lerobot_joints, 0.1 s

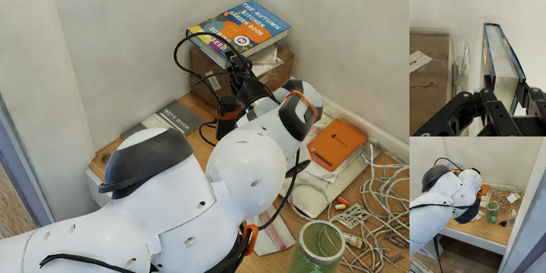R joints -29 66 50 -88 72 126 -51, 714 336 233, 19 97 12, -3 -11 99, 32. Camera 169 -361 915, 38 56 -74, 83 -56 0
{"j1.pos": -28.6, "j2.pos": 66.4, "j3.pos": 50.5, "j4.pos": -88.0, "j5.pos": 72.3, "j6.pos": 125.8, "j7.pos": -50.6, "grip.pos": 36}

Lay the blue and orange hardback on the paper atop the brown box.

{"j1.pos": -27.8, "j2.pos": 68.5, "j3.pos": 49.8, "j4.pos": -86.6, "j5.pos": 71.6, "j6.pos": 125.4, "j7.pos": -51.6, "grip.pos": 0}
